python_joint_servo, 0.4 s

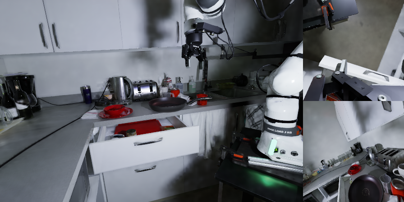R joints 4 -34 11 -131 17 93 27, 329 159 326, -12 18 -98, 28 95 14, 88. Camera 14 844 368, 64 -73 -25, -76 -65 -7
arm.servo_j([0.062, -0.587, 0.193, -2.287, 0.296, 1.626, 0.469])
arm.gripper.move(0.088)

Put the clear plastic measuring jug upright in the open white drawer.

arm.servo_j([0.036, -0.545, 0.138, -2.289, 0.225, 1.701, 0.363])
